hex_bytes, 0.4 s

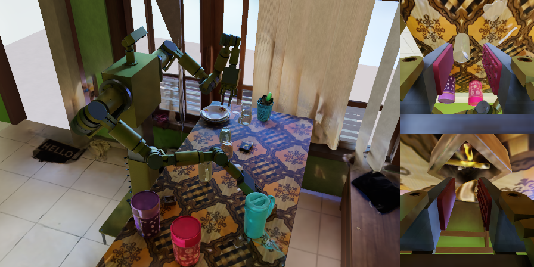R 322 1273 1261, 66 75 -4, 6 0 100, 23. L 145 988 1748, -18 86 -47, 94 0 -35, 31. Camera 1345, 0 56 83, 100 0 0

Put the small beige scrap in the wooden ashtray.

8327F886E80481280C8948008008008008008009DF
